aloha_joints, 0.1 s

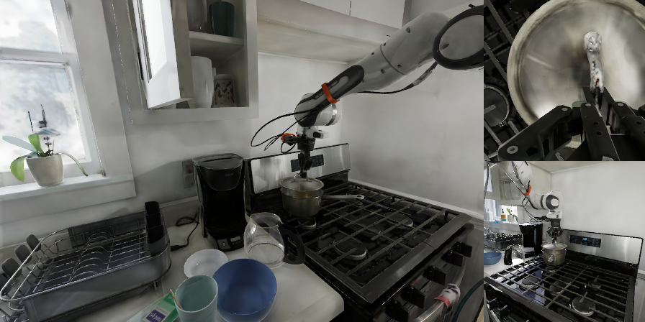R joints 15 20 -16 -102 9 123 115, 652 12 210, 3 5 -100, 86 -50 0, 13. Camera 53 673 481, 85 -48 -23, -50 -86 -4
[0.253, 0.351, -0.279, -1.778, 0.161, 2.146, 2.012, 0.14]

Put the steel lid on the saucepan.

[0.259, 0.356, -0.285, -1.772, 0.163, 2.142, 2.015, 0.00]
